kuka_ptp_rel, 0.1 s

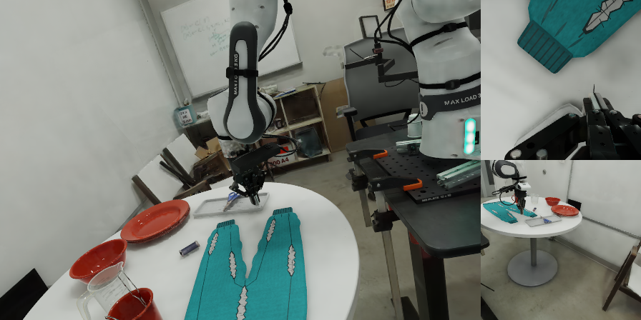R joints 0 34 -7 -130 10 164 39, 511 -78 55, -1 0 -100, 81 58 -1, 1. Camera 346 679 439, 21 -93 -30, -95 -11 -30

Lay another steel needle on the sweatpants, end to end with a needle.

PTP_REL {A1 2.09, A2 -0.13, A3 -0.66, A4 -0.52, A5 1.24, A6 0.17, A7 4.10}
GRIP(0.1)
